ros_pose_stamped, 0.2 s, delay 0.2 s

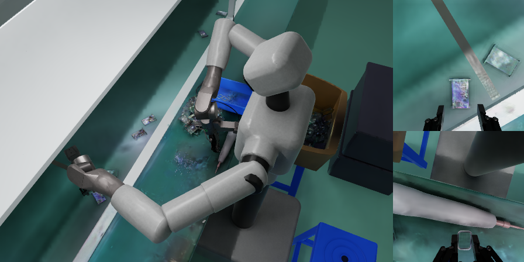R 194 -51 45, -21 -5 -98, -25 97 0, 21. L 569 345 83, 24 -14 -96, -50 -87 0, 50. Camera -24 676 1236, 23 -53 -81, -92 -40 0
right_pose: {position: {x: 0.1935, y: -0.0510, z: 0.0447}, orientation: {x: 0.125, y: -0.986, z: 0.014, w: 0.107}}
right_gripper: {position: 0.0206}
left_pose: {position: {x: 0.5685, y: 0.3452, z: 0.0829}, orientation: {x: 0.956, y: -0.257, z: 0.134, w: 0.038}}
left_gripper: {position: 0.0500}

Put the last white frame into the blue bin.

right_pose: {position: {x: 0.1952, y: -0.0507, z: 0.0558}, orientation: {x: 0.125, y: -0.987, z: 0.014, w: 0.104}}
right_gripper: {position: 0.0000}
left_pose: {position: {x: 0.5685, y: 0.3453, z: 0.0829}, orientation: {x: 0.956, y: -0.257, z: 0.134, w: 0.039}}
left_gripper: {position: 0.0495}
